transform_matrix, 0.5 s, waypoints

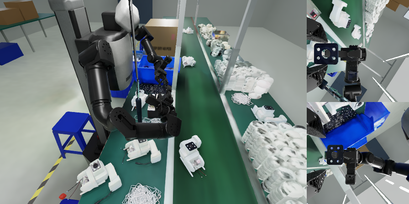R 305 -17 271, -17 98 -4, 54 13 83, 64. L 291 54 272, 17 -98 -5, -81 -17 56, 44. Camera 347 -840 819, -10 78 -62, 99 13 0
right matrix: -0.826 0.536 -0.174 0.305 -0.122 0.131 0.984 -0.017 0.550 0.834 -0.043 0.271; gripper: 0.064
left matrix: 0.557 -0.813 0.171 0.291 0.058 -0.167 -0.984 0.054 0.829 0.558 -0.046 0.272; gripper: 0.044

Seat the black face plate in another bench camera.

right matrix: -0.810 0.560 -0.173 0.303 -0.140 0.102 0.985 -0.006 0.569 0.822 -0.004 0.273
left matrix: 0.565 -0.807 0.169 0.292 0.091 -0.143 -0.986 0.044 0.820 0.573 -0.007 0.273; gripper: 0.038
